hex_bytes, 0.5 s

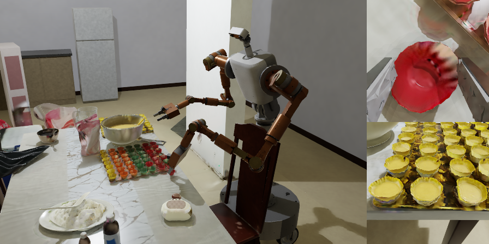R -187 772 2211, -88 36 -31, -34 -2 94, 84. L -62 821 1522, -39 91 16, 38 0 93, 38. Camera 857, 0 34 94, 100 0 0

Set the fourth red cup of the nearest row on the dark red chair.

80080080080080080001F7ED7FA82D8078167F1667
